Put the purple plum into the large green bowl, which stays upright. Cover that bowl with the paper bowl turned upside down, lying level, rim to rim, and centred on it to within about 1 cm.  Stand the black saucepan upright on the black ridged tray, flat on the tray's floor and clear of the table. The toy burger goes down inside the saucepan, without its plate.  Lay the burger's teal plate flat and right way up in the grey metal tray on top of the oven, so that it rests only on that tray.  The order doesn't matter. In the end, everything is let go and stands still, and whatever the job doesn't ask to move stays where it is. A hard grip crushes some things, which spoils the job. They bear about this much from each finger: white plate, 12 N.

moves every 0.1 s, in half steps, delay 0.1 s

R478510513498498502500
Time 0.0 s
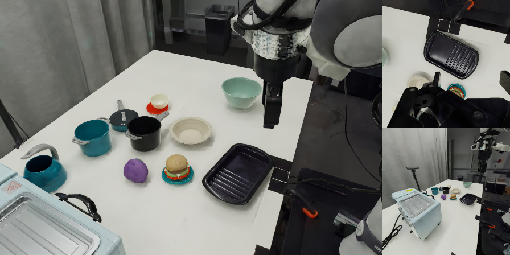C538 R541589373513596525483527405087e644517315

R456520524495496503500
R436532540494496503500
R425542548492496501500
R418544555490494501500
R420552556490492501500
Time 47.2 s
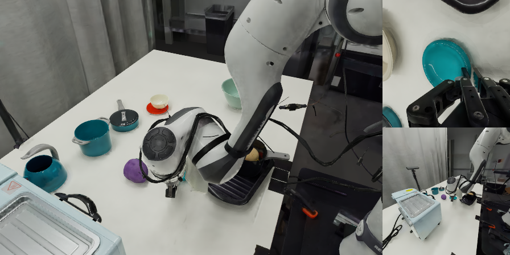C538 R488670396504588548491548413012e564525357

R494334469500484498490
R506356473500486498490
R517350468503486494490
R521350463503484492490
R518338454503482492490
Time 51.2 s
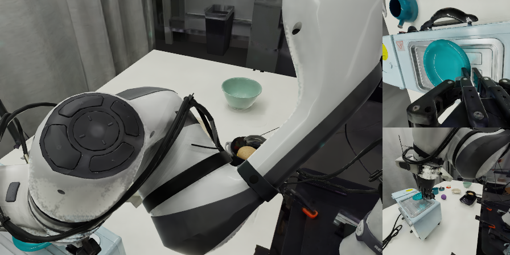C538 R445609314458586527570550450011e578513333

R493478477504488499490
R493478479506488499490
R493478477506488499490
R497478481506488499490
R500480486504490499490
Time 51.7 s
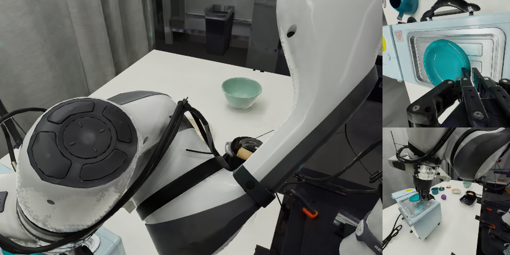C538 R443609310456586525572550453011e576514333

R501478492504492499490
R503478494504494499490
R503478494504494499490
R503480494504494499490
R505482497504494499490
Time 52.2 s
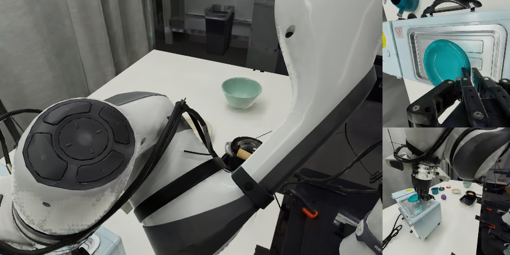C538 R442608309456586525573551455011e576514333

R508486499
R510490503
R511494508
R509494507
R507496505
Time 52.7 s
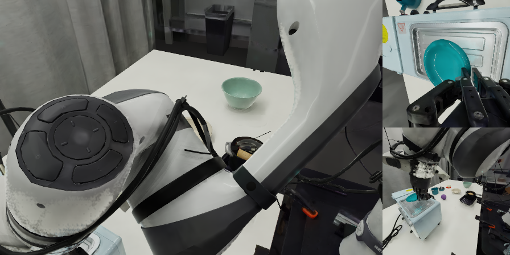C538 R442607309455586525574551457011e576514333

R508498503
R508502501
R506504499
R506504501
R504504501
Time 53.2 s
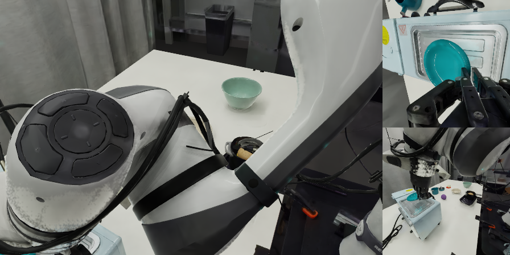C538 R443606309456586525574551457011e577513332

hold
hold
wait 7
R479516505
R462530513
R462532513
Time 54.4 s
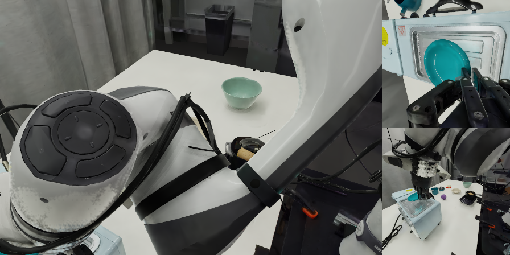C538 R443607310456586526574551456011e576514333

R452542514500502500490
R444544510
R442544508
R447536505
R456536500
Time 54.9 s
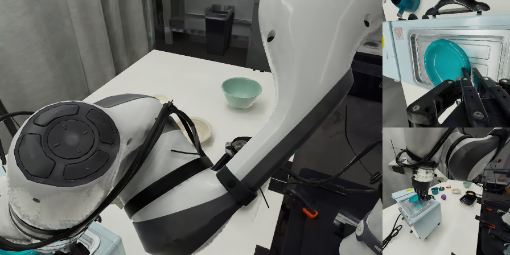C538 R440612313458587525575549456011e572516334

R462532497
R466530495
R471530494
R473524494
R473524494
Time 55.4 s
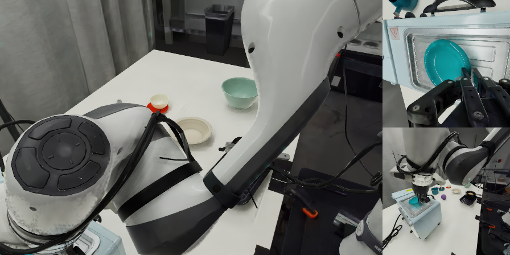C538 R437616313458587525575549456011e569518336

R475526494
R475524494
R475522494
R475518494
R476514495
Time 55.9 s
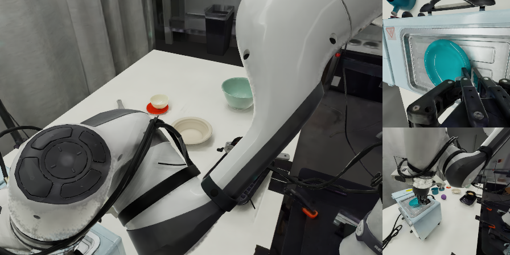C538 R437619313458587525575549456011e567518336

R476510495
R476510495501502504514
R478510495501502504509
R484510496500502502509
R490506499
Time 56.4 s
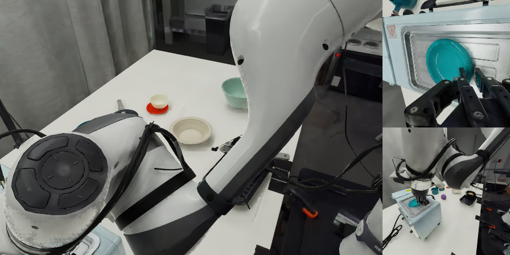C538 R435620313456586526574551456019e566519336

R496502499
hold
R504496503
R506496501
R506498501
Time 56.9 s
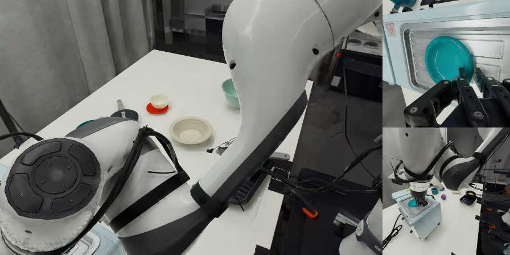C538 R434620312456586525574551455019e564520336

R506498501
R506498503
R506498503
R506498503
R506498503
R506498503
R506498503
R506498503
R506498503
R506498503
R506498503
R504498503
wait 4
R518482488
R535460479500504498500
R548426501497518494540
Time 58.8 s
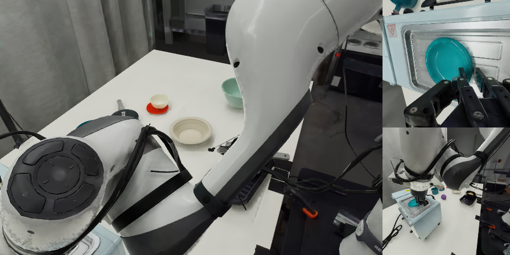C538 R435619312456586526574551456020e567519335

R557398524491530489540
R552386564490540486540
R541388595488544486540
R526412601486542486540
R515440595484538488536
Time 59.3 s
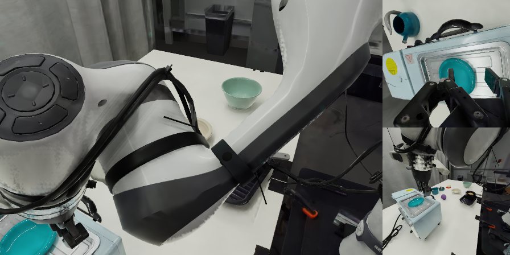C538 R444602322468589532563545437055e576514334

R508464576484530488527
R504480573482528487517
R502484573481530489508
R499486564483528490500
R499490568481530491500
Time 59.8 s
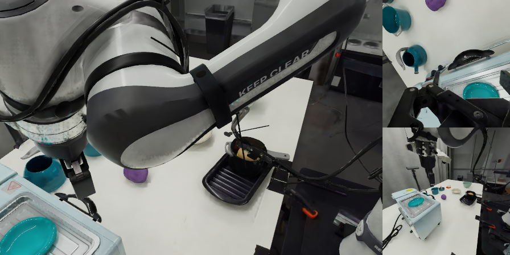C538 R449594340481593532548537421087e578513335

R499492568479534493500
R494498560480532495500
R491502565478534495500
R490506569478536495500
R488510561478532495500
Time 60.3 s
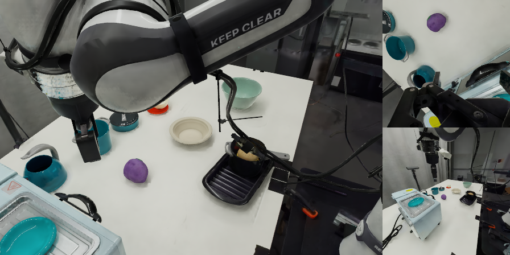C538 R453592355491596528531529410087e578513338

R487518567478534497500
R486528569478534497500
R485530565478532499500
R485544565478532499500
R485554565480532501500
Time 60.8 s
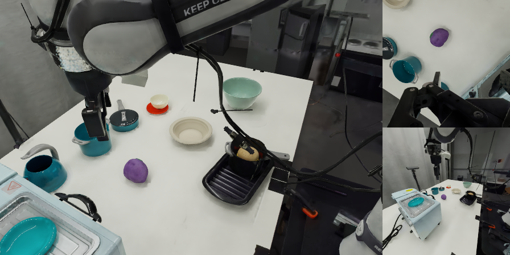C538 R455594369498598521511521403087e576514343

R487564565480532501500
R482552546484524502500
R478558543483522504500
R474566543483522506500
R475576549483524506500
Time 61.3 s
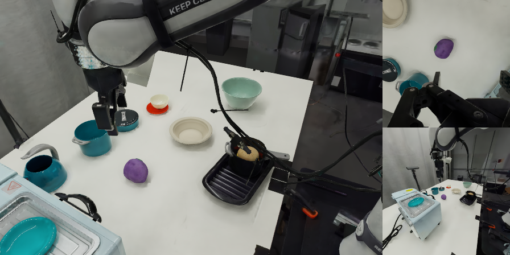C538 R459602381503599513493513401087e573517348

R476568543485520506500
R478576543487520506500
R478582541487520506500
R482590544487520506500
R481578536489516507500
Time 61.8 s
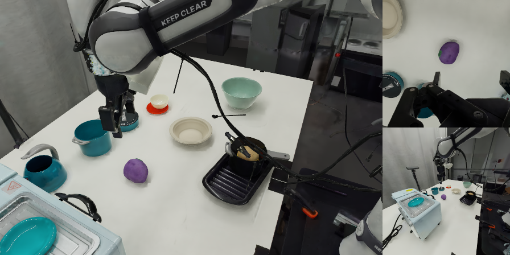C538 R459614391503600507479507403087e569520353

R481584534489514507500
R482590530489514507500
R482598530489514507500
R481584524491512507500
R481590520493510507500
